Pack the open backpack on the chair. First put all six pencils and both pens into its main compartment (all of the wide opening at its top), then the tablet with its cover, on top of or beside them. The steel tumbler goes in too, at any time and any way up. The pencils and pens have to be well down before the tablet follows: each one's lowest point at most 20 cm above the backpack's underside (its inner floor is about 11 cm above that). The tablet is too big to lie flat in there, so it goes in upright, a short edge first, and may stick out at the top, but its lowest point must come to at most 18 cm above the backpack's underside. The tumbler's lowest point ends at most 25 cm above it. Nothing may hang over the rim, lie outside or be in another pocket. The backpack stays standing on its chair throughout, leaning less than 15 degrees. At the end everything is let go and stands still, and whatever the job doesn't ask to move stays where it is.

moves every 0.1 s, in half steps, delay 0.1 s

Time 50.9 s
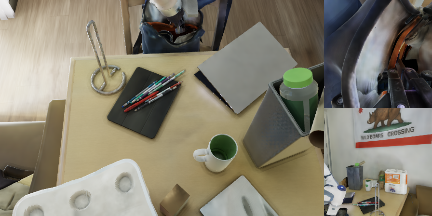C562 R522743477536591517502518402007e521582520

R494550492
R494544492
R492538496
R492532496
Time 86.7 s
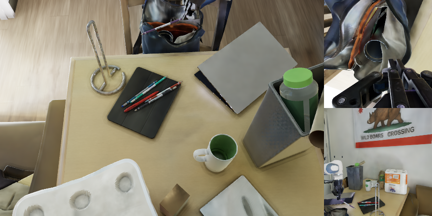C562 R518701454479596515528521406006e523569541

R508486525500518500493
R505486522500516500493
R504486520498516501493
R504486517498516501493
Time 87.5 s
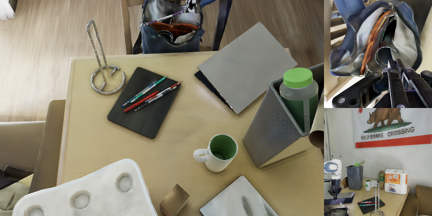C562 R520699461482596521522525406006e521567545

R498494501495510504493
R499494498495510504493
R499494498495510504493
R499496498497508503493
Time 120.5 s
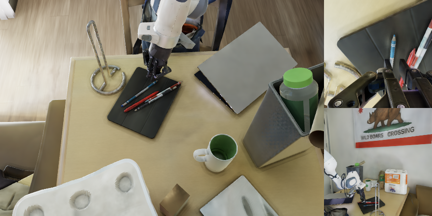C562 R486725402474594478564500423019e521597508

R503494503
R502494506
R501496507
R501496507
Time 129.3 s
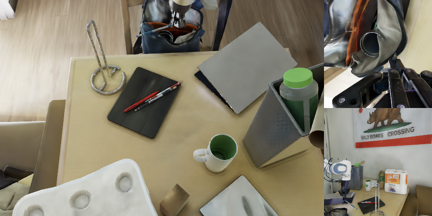C562 R509701448489597521519523405006e521573534

R512474542507514499494
R512474542507514499494
R512474539507514499494
R509478536506510501494
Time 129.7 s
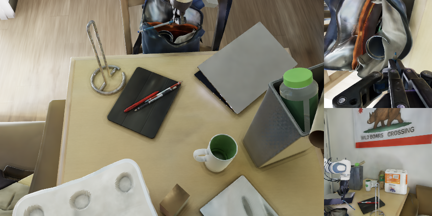C562 R510700451491597524516525405006e521572535

R507480530504508502494
R505482527504508502494
R505482525504508502494
R504484523504508502494
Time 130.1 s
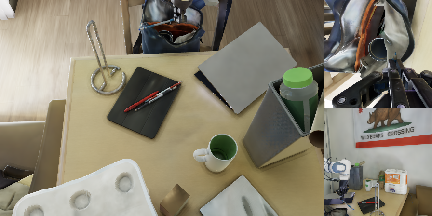C562 R510700452492597525515526405006e521571536

R502484522504506502494
R503484519
R501488514
R499494508
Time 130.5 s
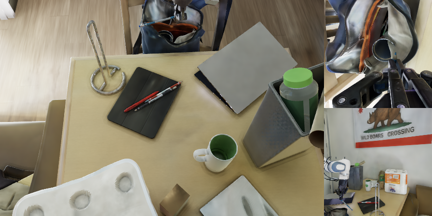C562 R511698454492596526513527405006e521571537

R497498503
R497502500
R496502498
R497502497
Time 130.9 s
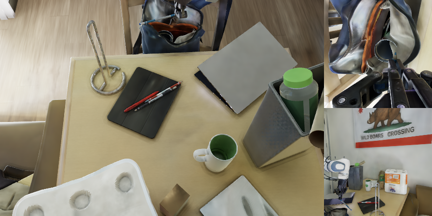C562 R511697455493596527512527405006e520570539

R496502495
R496502495
R496502495
R496502495
R496502495
R497502497
R499502496
R499502496
R499502496
R512502524503508500494
R525500552506514498494
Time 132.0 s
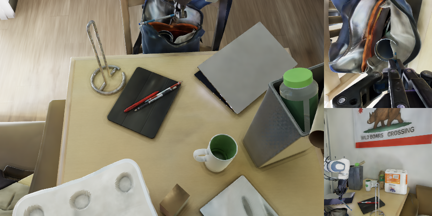C562 R511697455492596527512528405006e520570539

R534498576509518495494
R542508592509516492494
R549516600507516489494
R552522600504514486494
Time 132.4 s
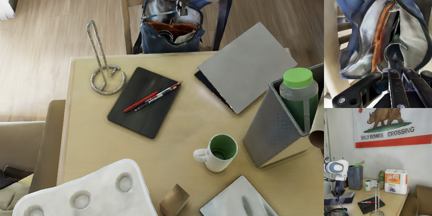C562 R513699461492595531506531405006e520569540

R549544584499514480494
R542562566492514475494
R534568550490514475494
R524578535487510472494
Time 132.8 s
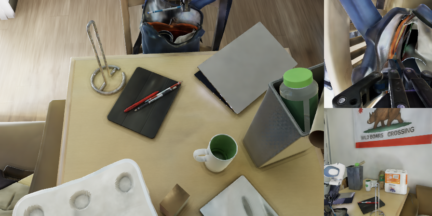C562 R518705473498594534502534406006e519568544

R515586518486508470494
R506596508484508469494
R500578503487504475494
R497582500488504476494
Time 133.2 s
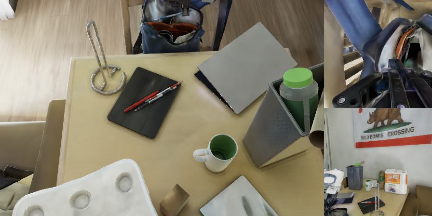C562 R521718477513595528501529404006e520569540

R500584497487504475494
R502594496484506472494
R497578497486504477494
R493582498486504480494
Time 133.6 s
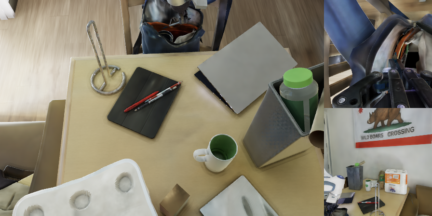C562 R522730478525594524501524403006e520574532

R495586491486504483494
R497588487485504482494
R496574485489504486494
R493570485491502489494
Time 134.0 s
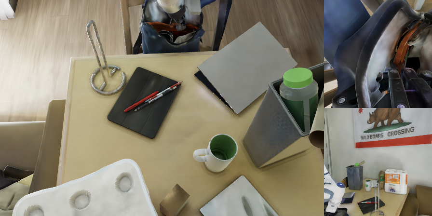C562 R522741479533592519501520402006e519580523

R494560484492502494494
R496552483492502496494
R497546487493502498494
R495540488493502498494
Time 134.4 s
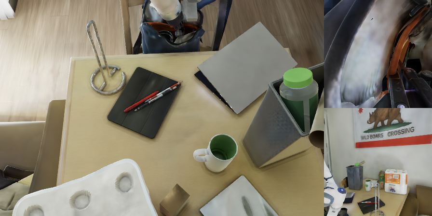C562 R522748478536591518501519402006e518586517

R494532487493502498494
R493528488493502498494
R493526488493502498494
R493526488493502498494
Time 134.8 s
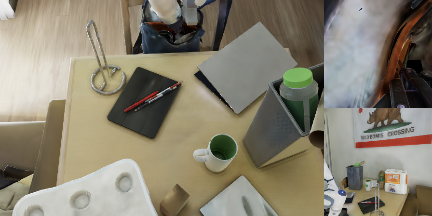C562 R522754478536591519502519402006e518590513

R494524489493502498494
R492518491493502498494
R492512491493502498494
R492508491493502498494
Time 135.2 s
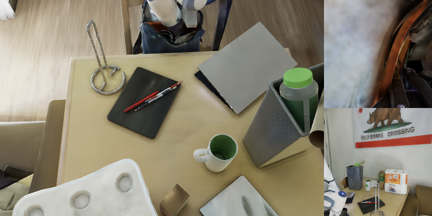C562 R522756477536591519502519402006e518592511

R492506491493504498494
R494504492493504498494
R493504495
R494502499
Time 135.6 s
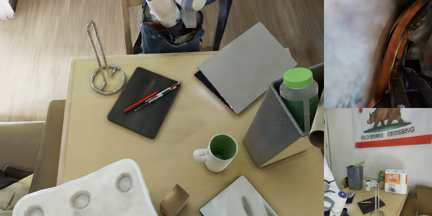C562 R522757476537591516501517402006e517592511

hold
hold
hold
hold
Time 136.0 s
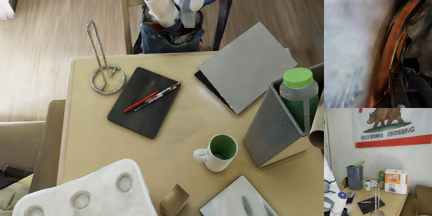C562 R521757476538591515500516401006e516593511

hold
hold
hold
R500498503501500502514
R500498503501500502513
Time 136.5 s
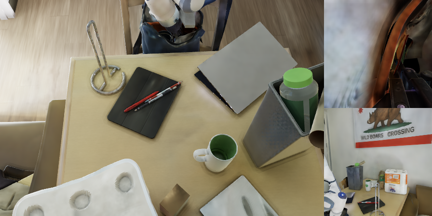C562 R521757476538591515501516401006e516593511

R500498500501500502512
hold
hold
hold
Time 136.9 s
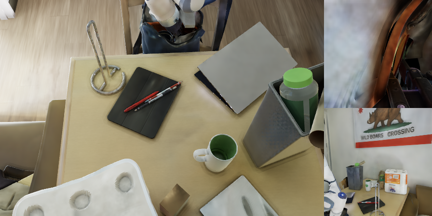C562 R521757476538591515501516401019e516593511

hold
hold
hold
hold
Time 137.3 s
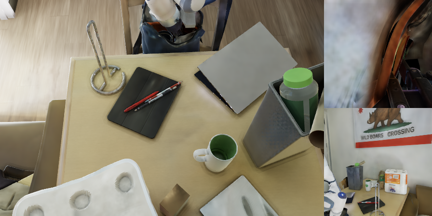C562 R522757476538591515501516401019e516592511

hold
R496450498
R493402498
R495360497500498500500
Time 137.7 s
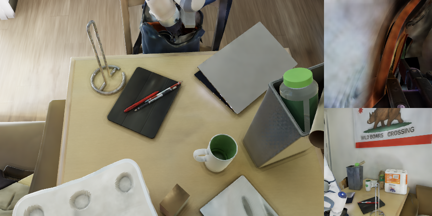C562 R520756476536592515500517401019e517591512

R500332500497498497500
R503332500496490501500
R504344502493484504500
R506368495490476510500
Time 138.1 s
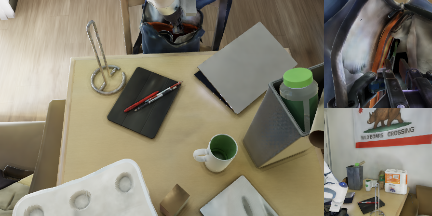C562 R518739472534593515502515401019e517580523

R507388486487468516500
R506404479485462520500
R503414472485460523500
R498426460485462523500
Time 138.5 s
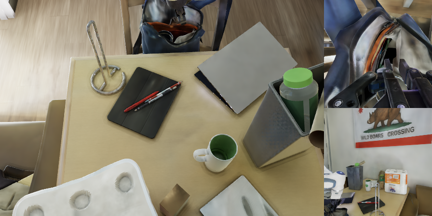C562 R518721468524596512515509402019e517570538

R491438448484464521500
R485456429487468519500
R481470412487472516500
R483486429492480512500
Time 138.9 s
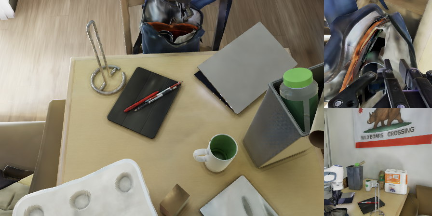C562 R519710460510599506535503406019e517567544

R482504422496484511500
R480518416498486510500
R478524411498486510500
R478534401499486508500
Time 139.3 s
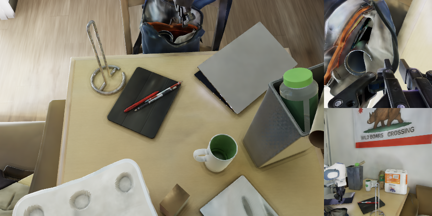C562 R517707450505600502540500408019e518569541

R477540397501484507500
R475544391501484507500
R477538413501486504500
R475540414503488503500
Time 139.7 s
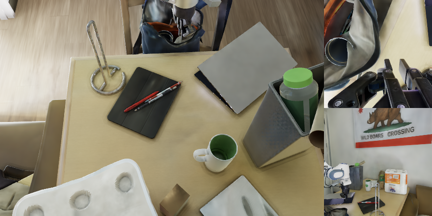C562 R516710437501600500543499410019e521574532

R476540411504488502500
R478540401504488502500
R482536419504488499500
R485540416504488499500
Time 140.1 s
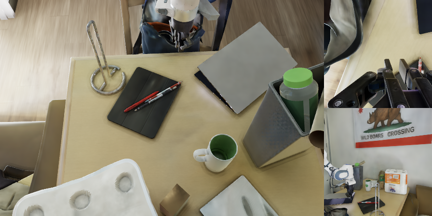C562 R513713426498600498545499411019e522580523

R487542415506488498500
R487540412506488498500
R488540419505490496500
R489544431503488497500
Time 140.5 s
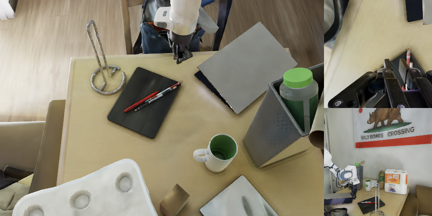C562 R511716415496600498547500412019e523587516

R494546445503488497500
R496544457505488496500
R496540464505488496500
R496534470505490496500
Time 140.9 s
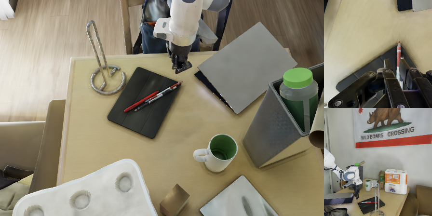C562 R510720407494600496549500413019e524593511

R495532475505490496500
R495530478505490496500
R496530480505490496500
R495530478505490496500
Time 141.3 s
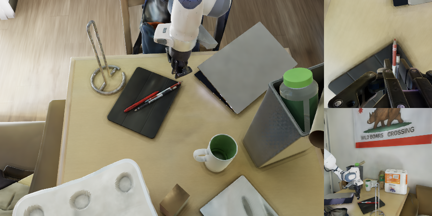C562 R509722404493600496551499414019e524597508

R494526484505490496500
R495522488506492495500
R495520494506492495500
R496518495506492495500
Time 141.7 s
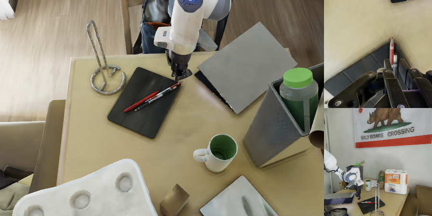C562 R509724402493600495551499414019e524599507

R496518498506492495500
R497516500506492495500
R496514498505494496500
R497510497503496497500
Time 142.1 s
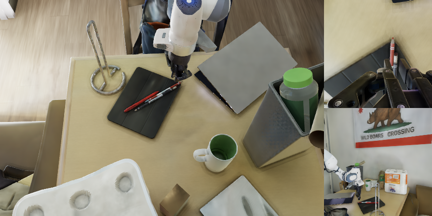C562 R509725402494600497553500415019e523600506

R500506497
R504502499
R506500501
R504498502
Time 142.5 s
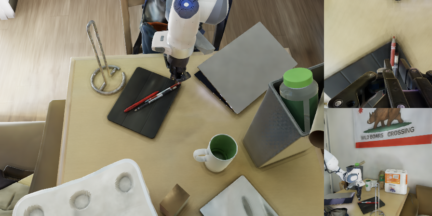C562 R508726402495600498555501416019e522601505

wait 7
R516508510
R528516518
R536520522
R528528518
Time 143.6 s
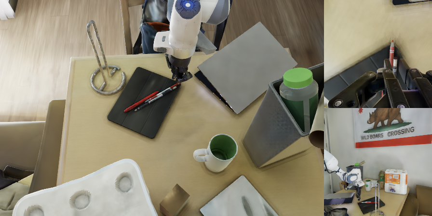C562 R511727403495600498555501417019e523601505

R516530510
R505528503
R499528498496504501500
R499528496496504501500
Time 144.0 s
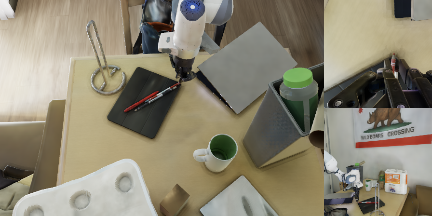C562 R513730405496600500556502417019e524602505

R501526494496504501500
R499526493494504499500
R501524492494504499500
R501522492494504499500
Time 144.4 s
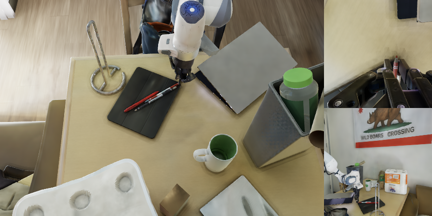C562 R513733405495600500556503417019e524603504

R501520492494504499500
R502516490494504499500
R502512490494502499500
R502510490
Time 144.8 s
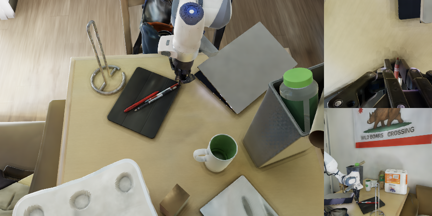C562 R513734406496600500555502417019e524604504

R501508489
R501508489
R499508493
R499506496
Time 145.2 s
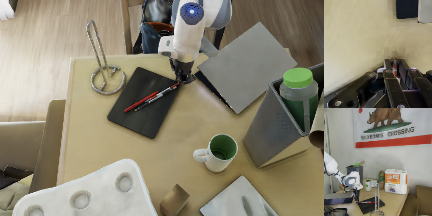C562 R514735405496600498555501417019e524604504

R499504498
hold
hold
hold
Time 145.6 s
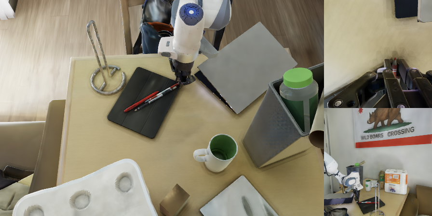C562 R513736404496600497555500416019e524604503

R500500500501500502481
R500500500501500502481
R500500500500500503484
R502500499498500501494
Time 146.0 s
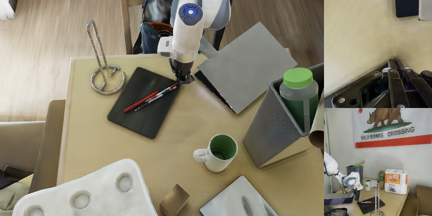C562 R513736404496600498554500416006e524604503

R502500499500500503494
R498500501501500502494
hold
hold
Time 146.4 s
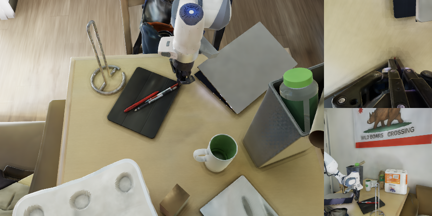C562 R514736404496600497554500416006e524604504

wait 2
R498482501
R498466501
R499436511
R501406523504504499494
R505402553509510498494
R509410583512514498494
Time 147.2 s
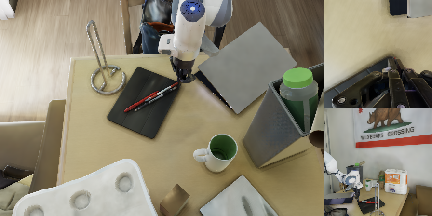C562 R514732403495600497554500416006e524603504

R511424608514518499494
R508446595513514500494
R509450599514514499494
R507450603513516497494
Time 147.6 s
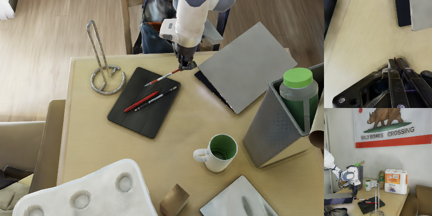C562 R515721412496600502547504412006e525593511

R508446610516518497494
R507452593512514498494
R509448596513516497494
R510446600513518497494
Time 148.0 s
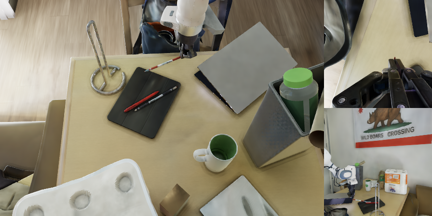C562 R516717423497600508540509409006e525586517

R510444606513518497494
R508450592510514497494
R509452586509512495494
R508456579509512495494
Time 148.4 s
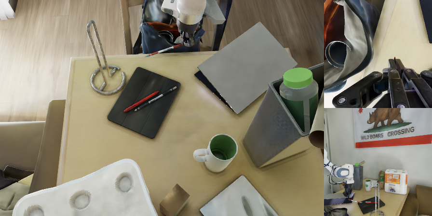C562 R518712434498599514533513406006e524580523

R507460572507512496494
R507464565507510496494
R506468557506508498494
R505470550506506498494
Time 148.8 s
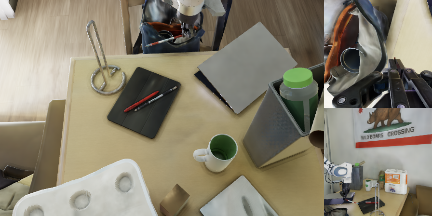C562 R518708441500599517528516405006e523576528

R506474545506506498494
R506474542506504498494
R505474540505504496494
R505474540505504496494
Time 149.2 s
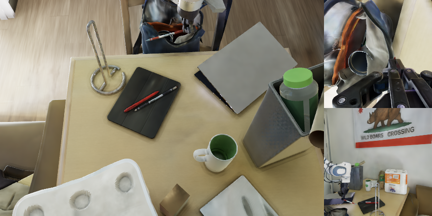C562 R519707445500598519525518405006e522575531

R504476536
R504478530
R505482525
R505484522
